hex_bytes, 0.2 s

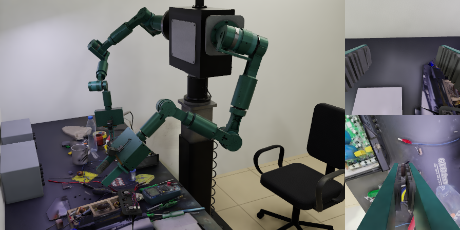R -336 778 1767, 8 99 -7, -99 7 -13, 6. L -220 557 968, -70 65 -31, -40 1 92, 80. Base. Camera 900, 0 34 94, 100 0 0

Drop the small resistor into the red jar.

7F47BC823812857921FFF800800800800800800000800800800
